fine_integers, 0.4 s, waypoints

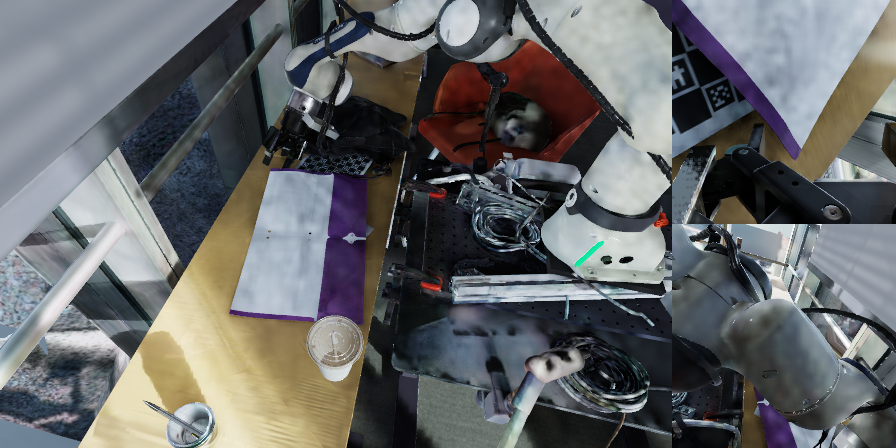R 738 -165 44, 30 62 -72, 34 64 69, 86. Camera 356 587 753, 17 -63 -76, -97 -26 0
73828,-16480,4418,6501,27034,10862,8580

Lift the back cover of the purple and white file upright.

74283,-16153,3601,6596,26999,10539,8545
